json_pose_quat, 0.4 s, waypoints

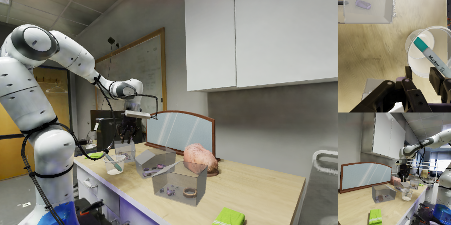R 359 108 161, -18 11 -98, -95 22 20, 32. Camera -133 -703 352, 72 69 -4, 69 -72 -3
{"arm": {"position": [0.359, 0.108, 0.161], "rotation": [0.035, 0.615, -0.782, -0.098], "gripper": 0.032}}

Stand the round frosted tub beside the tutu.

{"arm": {"position": [0.364, 0.102, 0.155], "rotation": [0.046, 0.580, -0.811, -0.065]}}
